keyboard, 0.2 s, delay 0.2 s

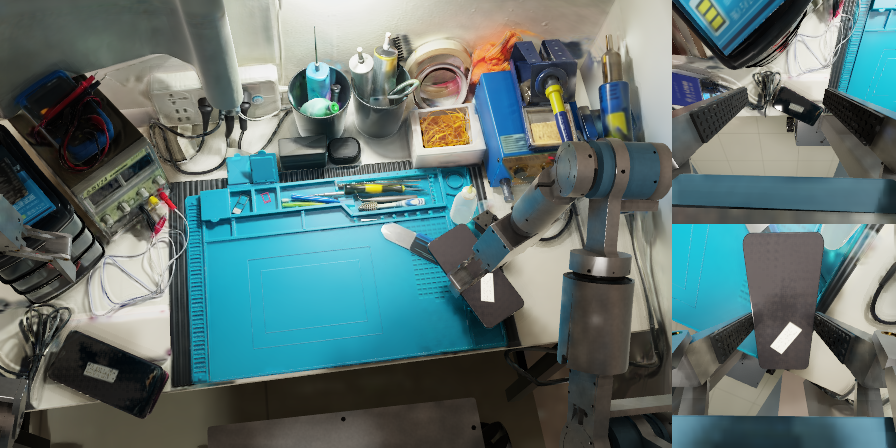R 212 957 364, -9 99 5, 83 5 55, 75. L -391 826 309, 2 100 -2, 100 -2 10, 92. Camera 1000, 0 90 43, 100 0 0

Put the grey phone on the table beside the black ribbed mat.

R> d35 f4 s17 k1 e7 l1 x13
